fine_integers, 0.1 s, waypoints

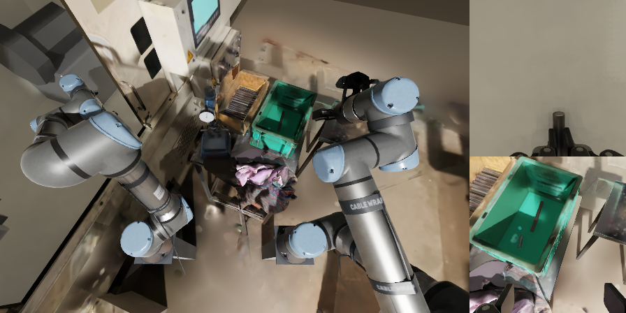R 374 -370 432, 49 -1 -87, -3 -100 0, 87. L 523 578 136, 0 0 -100, 77 -64 0, 11. Camera -83 -41 1017, 46 0 -89, 1 -100 0
37358,-37000,43180,30363,-403,7908,8738,52301,57772,13585,-28404,-13330,4,1084

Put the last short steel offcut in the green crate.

37358,-36999,43181,30363,-403,7908,8750,51978,57250,16370,-28329,-13520,53,3
